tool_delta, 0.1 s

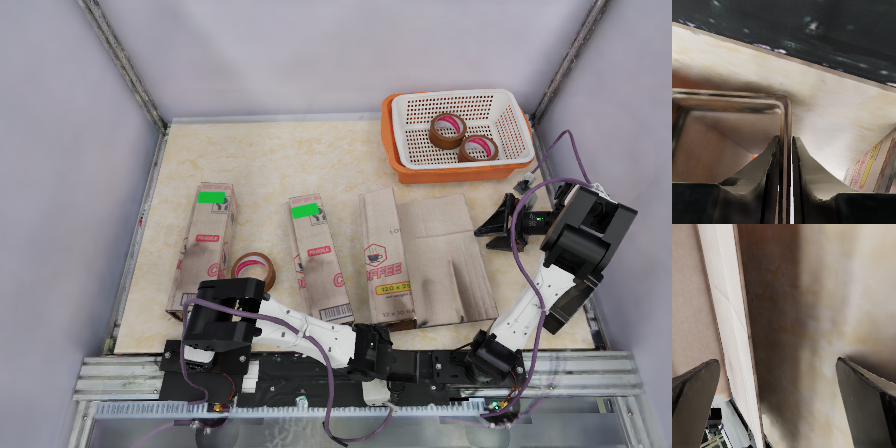R 349 914 470, -79 53 30, 56 83 3, 86. L 69 922 245, 23 89 40, -96 28 -6, 7. Camera 961, -2 87 49, 100 3 0

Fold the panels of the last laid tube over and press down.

R494483509510498504501 L499483488515503485493
